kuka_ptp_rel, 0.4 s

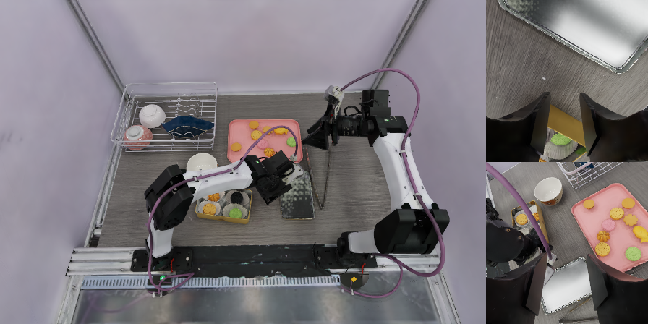R joints -2 79 78 -50 -62 -33, 306 -176 283, 33 88 -36, 88 -42 -22, 50. L joints -61 110 83 -39 0 1, 208 -63 66, 20 -35 -92, -88 -47 -1, 39. Camera -169 15 944, 50 1 -86, -1 -100 -2

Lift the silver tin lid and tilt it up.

R: GRIP(49.5)
L: PTP_REL {A1 -3.83, A2 5.90, A3 5.31, A4 0.95, A5 2.84, A6 5.51}
L: GRIP(33.2)
